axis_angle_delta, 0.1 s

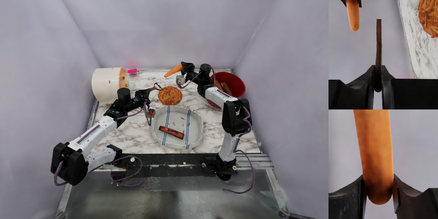R 553 -51 259, 59 80 -6, 12 -1 99, 36. L 345 136 244, 66 -70 -27, -20 19 -96, 9. Camera -110 16 853, 49 3 -87, 7 -100 0

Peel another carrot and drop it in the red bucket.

right position: -0.1 0.1 -0.6; rotation: 0.62 0.79 0.00 3.5; gripper: 0.0
left position: 1.9 -1.2 -1.0; rotation: -0.71 -0.71 0.02 17.1; gripper: 0.0
